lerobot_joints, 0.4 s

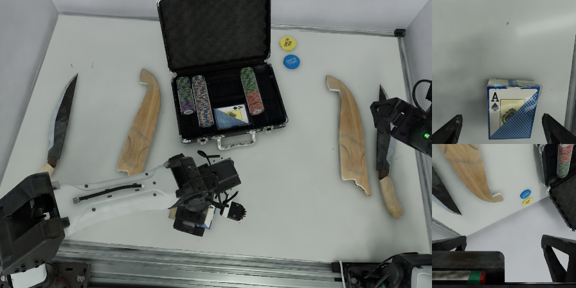R joints 2 61 52 -33 -7 28, 321 -368 226, 74 15 -66, 20 88 43, 95. L joints -65 116 84 -54 1 39, 165 45 51, 3 -6 -100, -96 26 -4, 95. Camera -5 7 851, 38 0 -92, 1 -100 0
{"right_j1.pos": 2.0, "right_j2.pos": 60.6, "right_j3.pos": 52.0, "right_j4.pos": -32.8, "right_j5.pos": -6.8, "right_j6.pos": 28.0, "right_grip.pos": 100, "left_j1.pos": -65.2, "left_j2.pos": 115.8, "left_j3.pos": 83.6, "left_j4.pos": -53.7, "left_j5.pos": 0.7, "left_j6.pos": 39.2, "left_grip.pos": 100}

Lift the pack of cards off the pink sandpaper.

{"right_j1.pos": 2.0, "right_j2.pos": 60.6, "right_j3.pos": 52.0, "right_j4.pos": -32.8, "right_j5.pos": -6.8, "right_j6.pos": 28.0, "right_grip.pos": 100, "left_j1.pos": -65.8, "left_j2.pos": 118.4, "left_j3.pos": 82.2, "left_j4.pos": -53.0, "left_j5.pos": 0.7, "left_j6.pos": 39.6, "left_grip.pos": 100}
